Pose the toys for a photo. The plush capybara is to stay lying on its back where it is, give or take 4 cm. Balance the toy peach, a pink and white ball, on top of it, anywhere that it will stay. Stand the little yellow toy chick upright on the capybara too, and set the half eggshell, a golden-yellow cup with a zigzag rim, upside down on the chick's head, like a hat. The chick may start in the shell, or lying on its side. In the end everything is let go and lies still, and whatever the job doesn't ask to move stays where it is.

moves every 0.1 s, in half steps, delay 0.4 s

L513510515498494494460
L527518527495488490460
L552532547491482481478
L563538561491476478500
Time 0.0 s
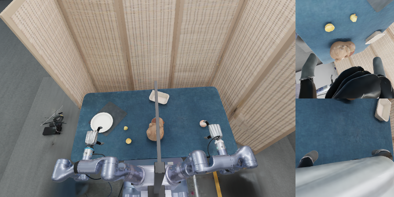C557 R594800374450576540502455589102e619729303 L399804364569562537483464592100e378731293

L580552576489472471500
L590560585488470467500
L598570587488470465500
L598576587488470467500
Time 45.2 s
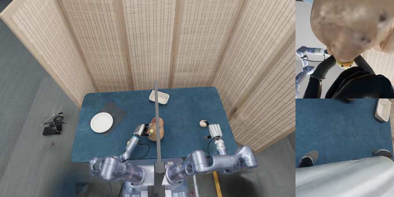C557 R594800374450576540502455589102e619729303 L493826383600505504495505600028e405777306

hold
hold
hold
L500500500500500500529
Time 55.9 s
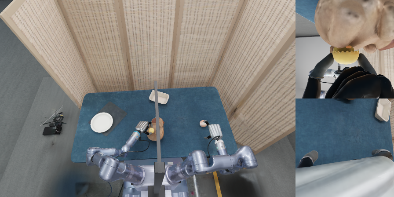C557 R594800374450576540502455589102e619729303 L493822383591541489513498599040e401768320

hold
hold
hold
R500500500500500500483 L500500500500500500535
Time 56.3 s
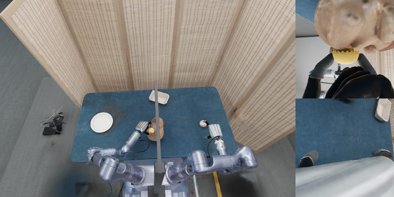C557 R594800374450576540502455589102e619729303 L493823383591541489513498599040e401768320

R500500500500500500483 L500500500500500500535
R500500500500500500493 L500500500500500500527
L500500500500500500507
hold
hold
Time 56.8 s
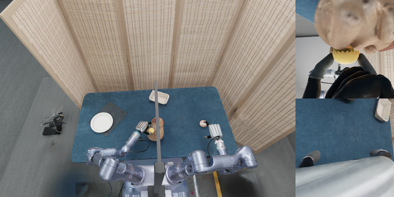C557 R594800374450576540502455589086e619729303 L493823383591541489513498599060e401768320

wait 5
R503506510498508506500 L494482500
R505514518495516512500 L486462499
R508524534493528520500 L460446498506496504500
R512532545493536526500 L438442495508492506500
R517544561490546536500 L407450487510486509500
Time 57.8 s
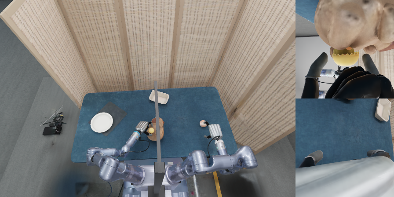C557 R595800375450576541505455589086e619730303 L493822383591541488514499599063e400767319

R518554569488554539500 L385458482511484511500
R518566577486556543500 L369470477513484515500
R518574579486556545500 L365476473513484515500
R518582573488554539500 L365486471513484515500
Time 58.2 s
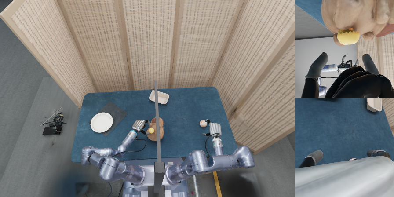C557 R598807384448570550534463587086e617737306 L482811381590544494510494599063e393759314

R515586567488550537500 L365492469513484515500e470430416
R507586548491534528500 L363498469513484517500e480430431
R504578534495522518500 L359498471513484519500
R501566516498510508500 L359500471513484517500
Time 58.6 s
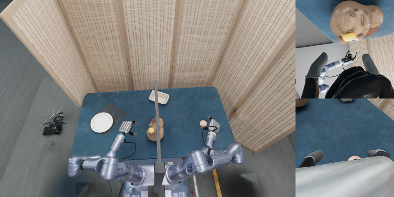C557 R603821399453561564573486567086e612749314 L457805377586551509499484599063e383748298

R495552510 L359502469513484517500
R496528504 L363504469513486517500
R496512500 L367502469513486517500
R498500502 L389502474509488515500
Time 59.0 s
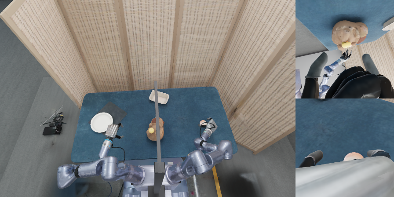C557 R605837406457557570585500553086e604760321 L430803371580556523490475596063e380737285

L411502479505492510500
L454500490504498504500
L482500495
hold
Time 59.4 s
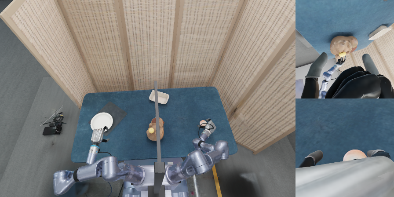C557 R605840407457557570585500553086e601763322 L405804365571561535483466593063e380732278

hold
hold
R512506509
R523512517
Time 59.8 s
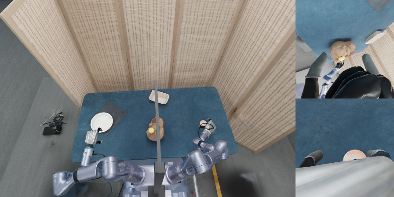C557 R605840407456557569585500553086e601763322 L399804364569562537483464592063e380731277

R523526517
R513538513
R502540506
R498536504
R498528502
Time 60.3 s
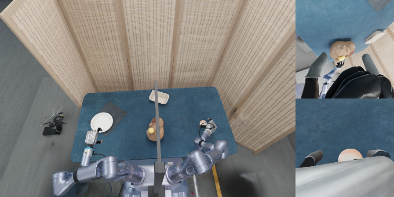C557 R609843409457557570585499553086e600764323 L399804364570562537483464592063e380731277

R498522500
R498512500
R498504500
hold
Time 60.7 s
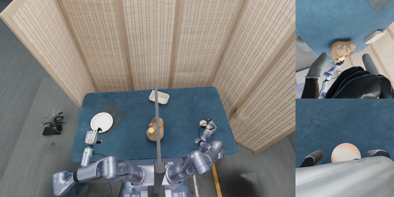C557 R609850410457557570585500553086e596768324 L399804364570562537483464592063e380731277

hold
hold
R500500500500500500460
R500500500500500500460
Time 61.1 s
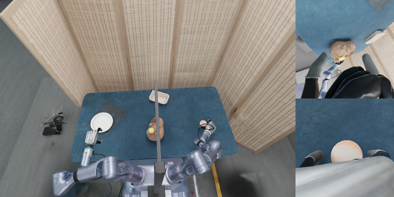C557 R609851410456557569585500553086e594769324 L399804364570562537483464592063e380731277

R500500500500500500460
R500500500500500500460
R500500500500500500460
R500500500500500500460
hold
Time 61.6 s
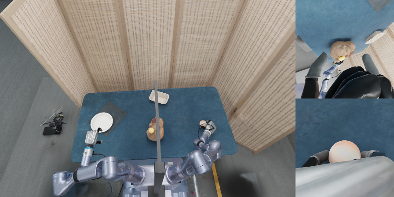C557 R609851410456557569585500553056e594769324 L399804364570562537483464592063e380731277

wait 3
R496478502
R494458502
R481432509500494500490
R469418512498486498490
R437410519498474496490
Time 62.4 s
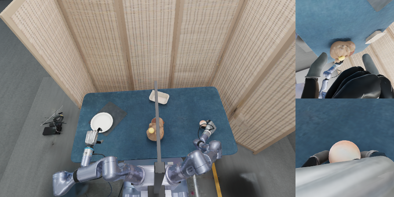C557 R608850410456558568584500554056e596767324 L399804364570562537483464592063e380731277

R417412520496468494490
R391424518494462494490
R381432516494460494490
R373446507492458494490
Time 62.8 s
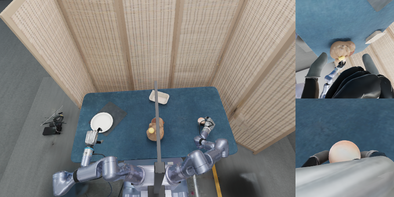C557 R600835412450560562578500563056e603758326 L399804364570562537483464592063e380731277

R372452505492456494490
R366462499492456496490
R364466495494458494490
R363472487492458494490
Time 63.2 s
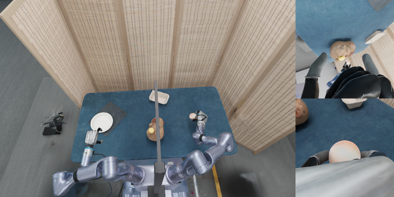C557 R576822415438566543557500583056e605746331 L399804364570562537483464592063e380731277

R361476483492456494490
R363482475492456494490
R361486469492456496490
R372492465492460496490
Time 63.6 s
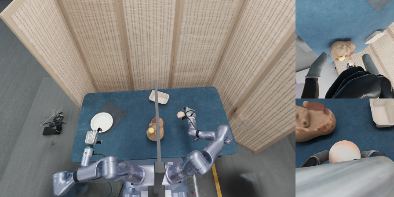C557 R549815414432571519529502596056e600738340 L399804364570562537483464592063e380731277

R380496464494464496490
R400504465494468496490
R414508467494472496490
R439512475496484496490
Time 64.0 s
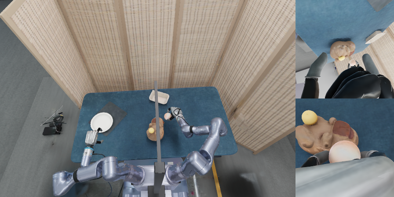C557 R522812408433574494499507600056e592732349 L399804364570562537483464592064e380731277

R453516478498492500490
R479512489
R494504498
hold
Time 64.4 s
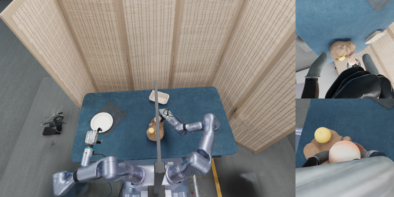C557 R504813402438575479480510598056e583731354 L399804364570562537483464592064e380731277

hold
hold
R498504504
R498510504
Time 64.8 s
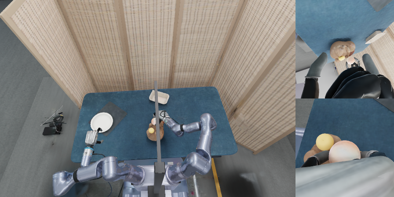C557 R501815400438575478479511597056e580733355 L399804364570562537483464592064e380731277

R496514502
R496510498
R498510498
R500512500
R500514500
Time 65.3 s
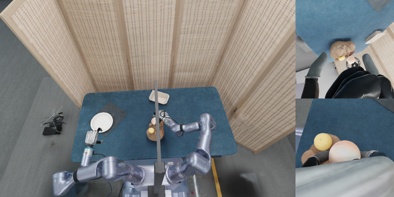C557 R501816401438575479480510597056e580734356 L399804364570562537483464592064e380731277

R500514498
R500512498
R502512500
R500512500
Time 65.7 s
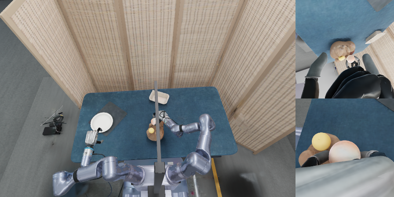C557 R501818401438575479480510597056e579735356 L399804364570562537483464592064e380731277

R502514498
R500500500
R500500500
hold
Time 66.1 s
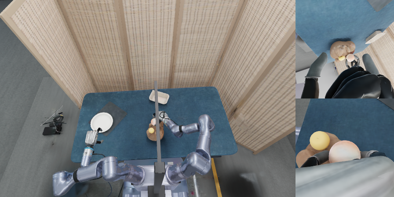C557 R500820401438575479480510597056e579737355 L399804364570562537483464592064e380731277

hold
hold
R500502498500500500524
R500502498500500500524
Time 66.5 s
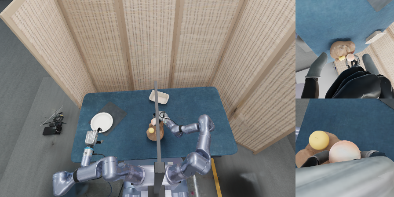C557 R500820401438575479480510597056e578737355 L399804364570562537483464592064e380731277

R500500500500500500519
R500500500500500500506
hold
hold
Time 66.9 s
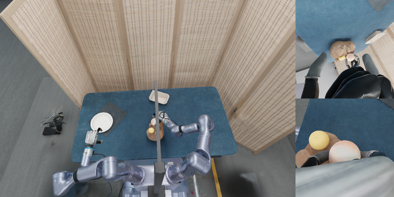C557 R500821401438575479480510597065e578737355 L399804364570562537483464592064e380731277

hold
hold
hold
hold
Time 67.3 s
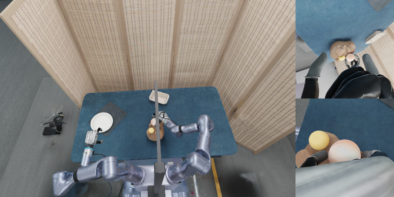C557 R500821401438575479480511597067e578737355 L399804364570562537483464592064e380731277

hold
R500500500500500500517
R500500500500500500517
R500500500500500500511
R500500500500500500505
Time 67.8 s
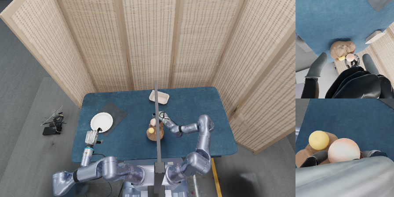C557 R500821401438575479480511597067e578737355 L399804364570562537483464592064e380731277

hold
hold
hold
R510478503
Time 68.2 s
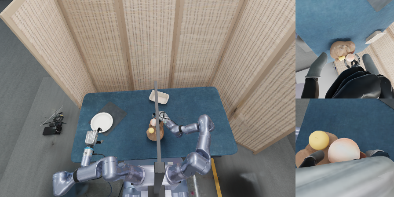C557 R500821401438575479480511597082e579736355 L399804364570562537483464592064e380731277

R520458503
R543436514506502500500
R559424519510504499500
R590436535518508497500
R608450542522510497500
R602476537520510495500
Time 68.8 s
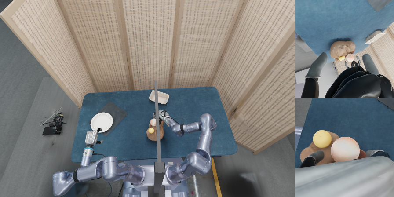C557 R504814402438575479479510597082e583731354 L399804364570562537483464592064e380731277

R580488532516508495500
R539496516508504498500
R516498507
hold
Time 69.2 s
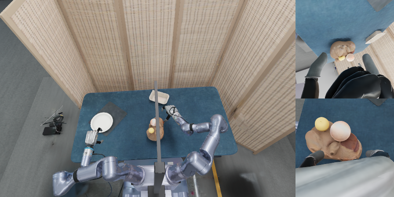C557 R524804409439579494486497599082e594725348 L399804364570562537483464592064e380731277

hold
hold
hold
hold
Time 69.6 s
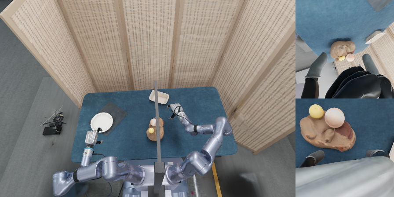C557 R529803411440580498488494599082e598725345 L399804364570562537483464592064e380731277

hold
hold
hold
hold
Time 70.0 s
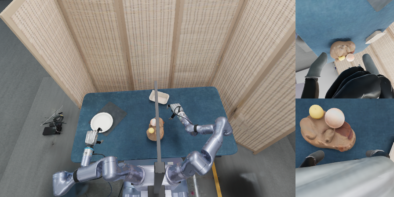C557 R529803411440580498488494599082e598725345 L399804364570562537483464592064e380731277

hold
hold
hold
hold
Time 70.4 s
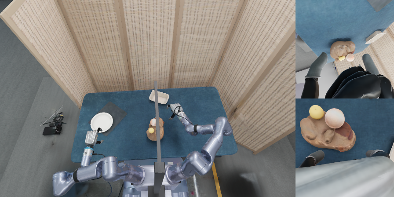C557 R529803411440580498488494599082e598725345 L399804364570562537483464592064e380731277

hold
hold
hold
hold
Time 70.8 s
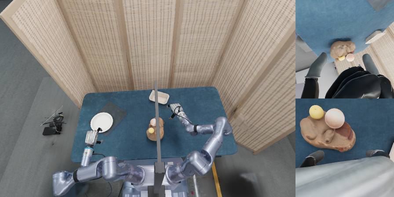C557 R529803411440580498488494599082e598725345 L399804364570562537483464592064e380731277

hold
hold
hold
hold
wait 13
done
